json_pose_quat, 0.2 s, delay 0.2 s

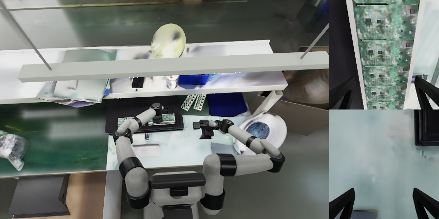R 369 -210 152, 1 42 -91, 100 -2 1, 74. L 517 63 112, -1 -1 -100, -100 0 1, 78. Camera -114 50 1323, 50 -3 -87, -7 -100 0
{"right": {"position": [0.369, -0.210, 0.152], "rotation": [0.149, -0.695, -0.686, -0.157], "gripper": 0.074}, "left": {"position": [0.517, 0.063, 0.112], "rotation": [0.004, 0.708, -0.706, 0.000], "gripper": 0.078}}

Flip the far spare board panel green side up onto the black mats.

{"right": {"rotation": [0.149, -0.696, -0.685, -0.156], "gripper": 0.075}, "left": {"position": [0.506, 0.065, 0.136], "gripper": 0.080}}
